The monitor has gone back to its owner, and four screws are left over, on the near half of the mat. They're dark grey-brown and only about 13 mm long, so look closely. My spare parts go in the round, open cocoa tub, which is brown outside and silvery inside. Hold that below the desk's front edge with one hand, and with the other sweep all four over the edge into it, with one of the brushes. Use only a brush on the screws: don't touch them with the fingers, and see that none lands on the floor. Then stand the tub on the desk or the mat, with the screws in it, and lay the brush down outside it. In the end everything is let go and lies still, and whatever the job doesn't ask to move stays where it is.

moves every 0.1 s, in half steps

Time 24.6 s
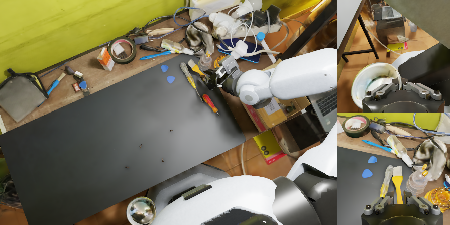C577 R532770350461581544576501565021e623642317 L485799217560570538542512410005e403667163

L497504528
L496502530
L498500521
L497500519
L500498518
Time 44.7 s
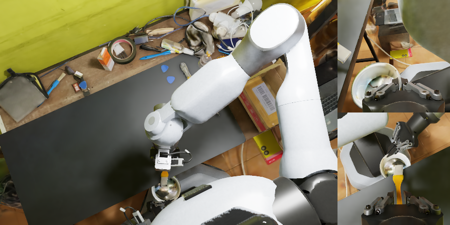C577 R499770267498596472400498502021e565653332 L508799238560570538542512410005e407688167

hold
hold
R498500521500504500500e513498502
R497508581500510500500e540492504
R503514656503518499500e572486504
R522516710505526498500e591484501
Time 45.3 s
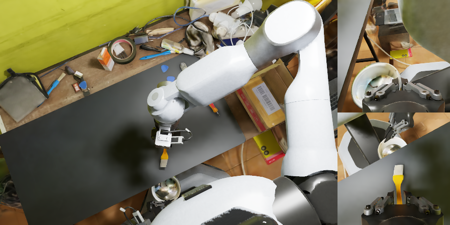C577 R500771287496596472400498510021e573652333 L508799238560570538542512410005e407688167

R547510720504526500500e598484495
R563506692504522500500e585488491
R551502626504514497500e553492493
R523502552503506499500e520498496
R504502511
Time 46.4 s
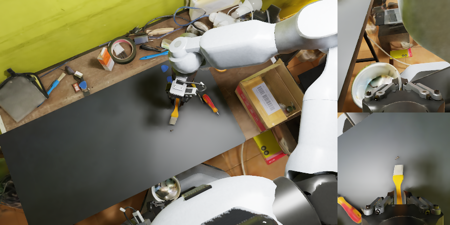C577 R509773319492597475403498522021e589650332 L508799238560570538542512410005e407688167

R499518479
R498512472
R498506468
R496502467
R496500471
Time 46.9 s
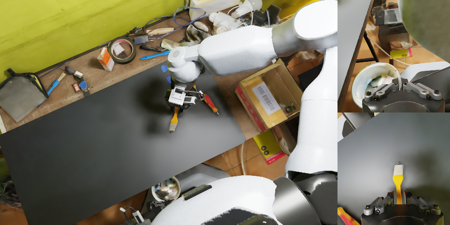C577 R509775313492597476403498522021e588651332 L508799238560570538542512410005e407688167

R496500471
R495500470
R493500465
R493500465
R494500468
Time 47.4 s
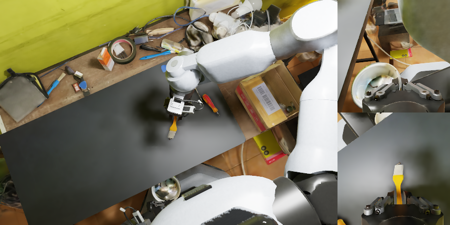C577 R508775307492597476403498523021e587651332 L508799238560570538542512410005e407688167

R496500469
R494500468
R495500466
R495500466
R495500466
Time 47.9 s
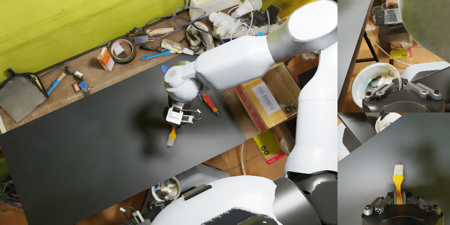C577 R507775299492597476403498523021e585652332 L508799238560570538542512410005e407688167

R495500466
R495500466
R495500466
R495500466
R496500469
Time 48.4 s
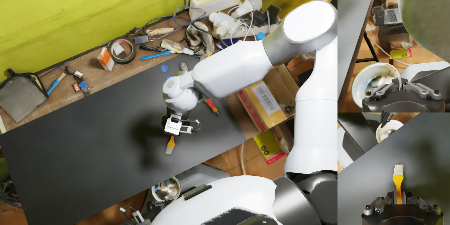C577 R506775292492597476403498522021e582653333 L508799238560570538542512410005e407688167

R496500469
R495500466
R494500463
R495500466
R496500469
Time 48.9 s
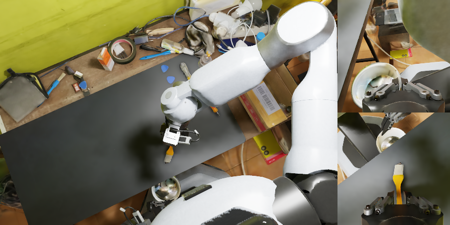C577 R505775286492597476403498522021e580654333 L508799238560570538542512410005e407688167

R496500469
R495498466
R495498466
R495500466
R496500467
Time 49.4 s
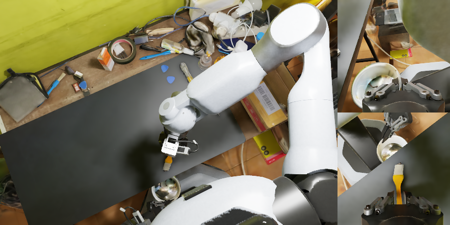C577 R504775278492597476403498523021e576656333 L508799238560570538542512410005e407688167

R495500466e473496500
R495500466e471494499
R498500472
R498500472
R497500474
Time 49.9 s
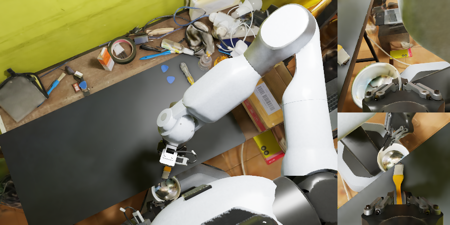C577 R503776271492597476403498522021e571655333 L508799238560570538542512410005e407688167

R496496476
R496492478e477484497
R497490479e473478496
R500492487
R502496492
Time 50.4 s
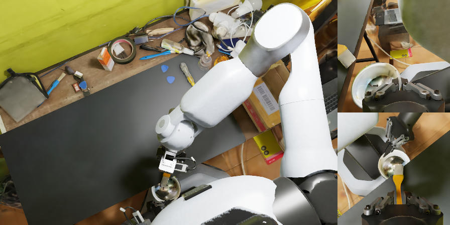C577 R502774266492597475403498522021e567653333 L508799238560570538542512410005e407688167

R498480495
R497462496e496458496
R496462498e494452495
R499472502
R503486499
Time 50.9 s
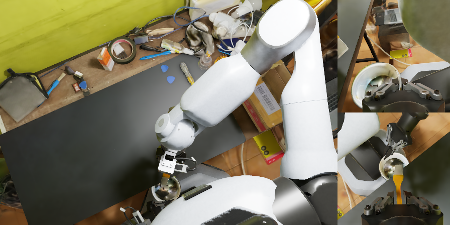C577 R502767266492597475403498522021e567646332 L508799238560570538542512410005e407688167

R501494498
hold
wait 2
R499504511496506500500e514504503
R497516546488522501500e554512504
R505534589480540504500e596520505
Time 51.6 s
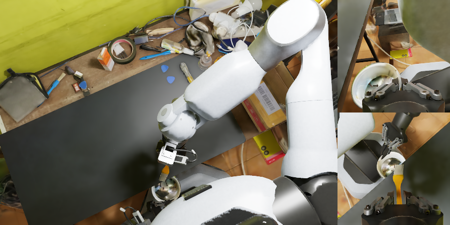C577 R502768272488595470405498532021e573647332 L508799238560570538542512410005e407688167

R519544614478548504500e617524498
R530544614482546504500e609524492
R526532578489532504500e573516492
R514516534495514502500e530508495
R504504506
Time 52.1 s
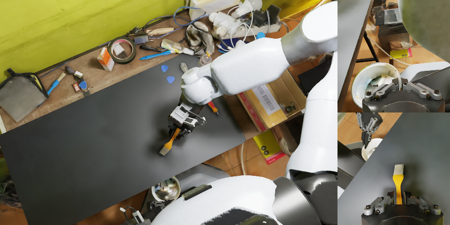C577 R506775290476590464417500556021e593651331 L508799238560570538542512410005e407688167

hold
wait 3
R500514500
R500524500
R503520499
R503512499
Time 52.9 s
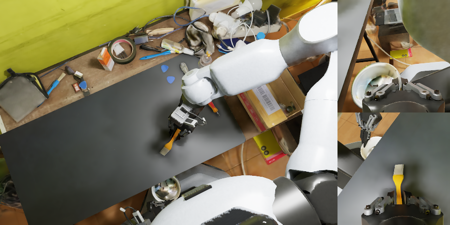C577 R506778290475590464417500556021e592653331 L508799238560570538542512410005e407688167

R500506500500500500514
R500504500500500500514
R500502500500500500510
hold
hold
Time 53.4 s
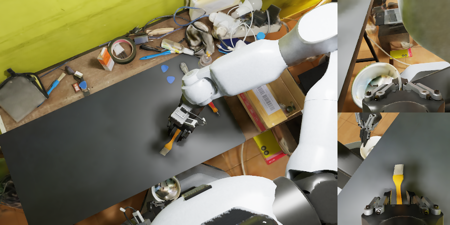C577 R506779290475590464418500557033e592652331 L508799238560570538542512410005e407688167

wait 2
R500486500501500498507
R500470500501500498507
R497428501502498501509
R498396504501500503506
R496428504
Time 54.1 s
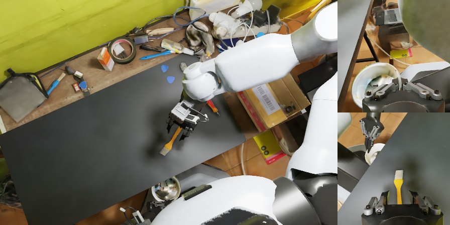C577 R507766290476590464418501557044e596646330 L508799238560570538542512410005e407688167

R496478503
hold
hold
L496500491
L493500483
L487502462
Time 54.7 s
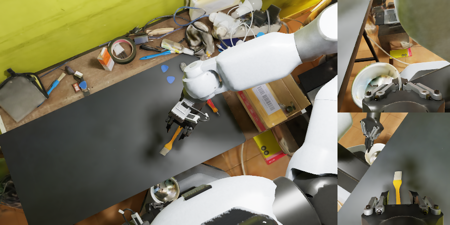C577 R506764291475590464418500557044e597644329 L507799236560570538542513410005e406686166

L484502447
L479504436
L479500436
L472480444
L470462454
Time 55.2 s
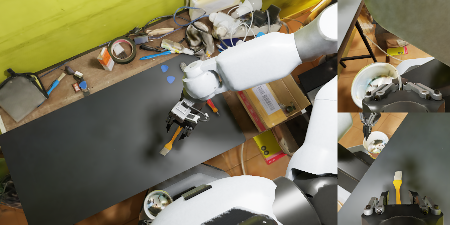C577 R506764290475590464418500557044e597644329 L500796222560570538542512410005e404673163

L466438470
L466422474
L463416479
L465416480
L470416485
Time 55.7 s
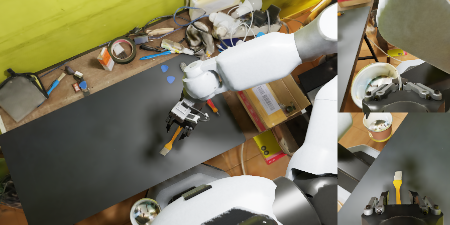C577 R506764290475590464418500557044e597644329 L490776216560570538542512410005e403647164

L476416490
L483420503
L486426515
L482446540
L478466558
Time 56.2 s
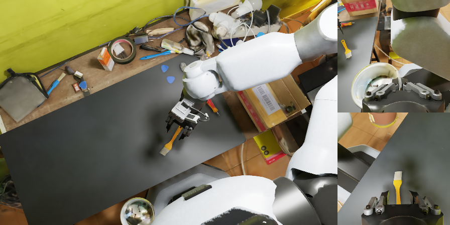C577 R506764290475590464418500557044e597644329 L485760219560570537543511410005e408625167

L474482570
L475492572
L481498555
L481504555
L479508565500498500500
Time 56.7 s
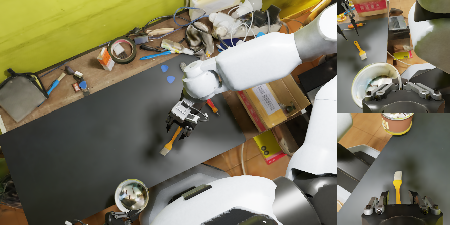C577 R506763290475590464418500557044e597644329 L480759234561570537543511410005e408629164

L480504557
L481504555504496502500
L482508558
L483506556
L485506548502498501500
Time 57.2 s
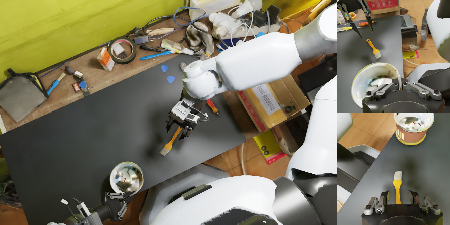C577 R506763290475590464418500557044e597644329 L476760247559571539545511411005e405639162

L487508538
L491506531
L490506524503498499500
L492504521
L496506513
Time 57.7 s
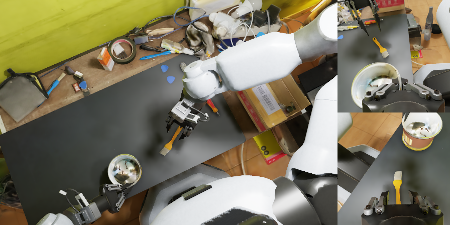C577 R506763290475590464418500557044e597644329 L474762253559570540546512412005e404646162

L496508512
L497510510
L496510507500498500500
L497508505
L498510504
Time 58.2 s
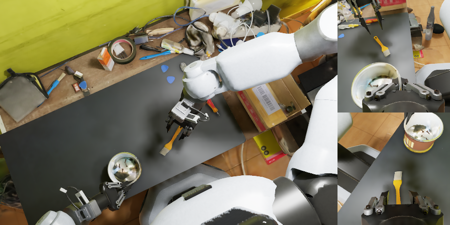C577 R506763290475590464418500557044e597644329 L474764254559570540546512412005e404649162

L499506502
hold
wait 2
L500506500
L500510500
L500508500500500500518
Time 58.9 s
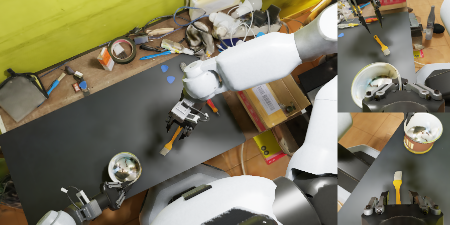C577 R506763290475590464418500557044e597644329 L474765255559570541546512412007e403650162

L500504500500500500518
L498502499499500502513
hold
hold
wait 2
L500480500500500500505
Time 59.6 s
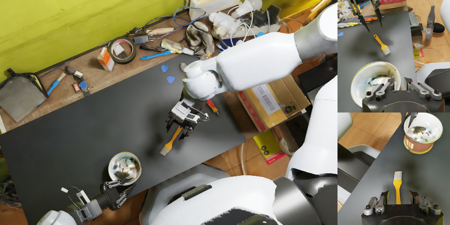C577 R506763290475590464418500557044e597644329 L474765254558570540546512412022e404649162

L500460500500500500505
L496434498500500500513
L491418496500500500511
L481422488502502501507
L473432482
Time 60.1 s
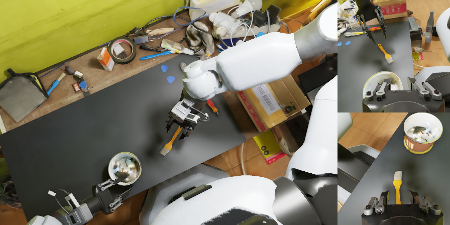C577 R506763290475590464418500557044e597644329 L471748253559570541546512412035e409632160

L482466487
L494492495
hold
hold
hold
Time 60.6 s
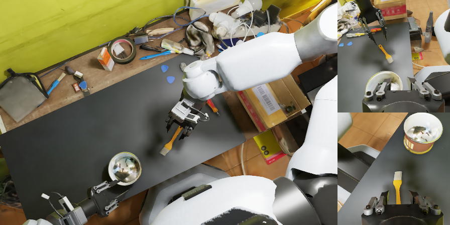C577 R506763290475590464418500557044e597644329 L469745252558570541546512412035e411626160

hold
hold
hold
hold
hold
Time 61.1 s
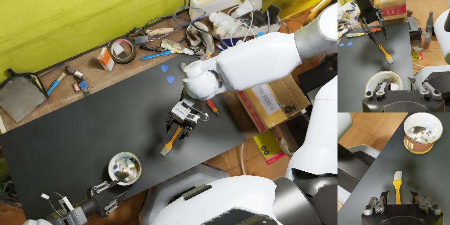C577 R506763290475590464418500557044e597644329 L469745251558570541546512412035e411626160

hold
hold
hold
hold
hold
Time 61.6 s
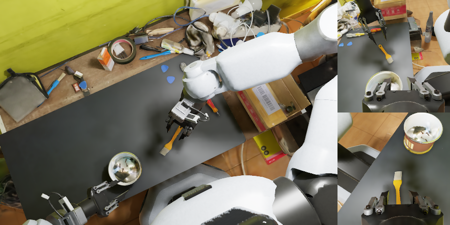C577 R506763290475590464418500557044e597644329 L469745251558570541546512412035e411626160

done
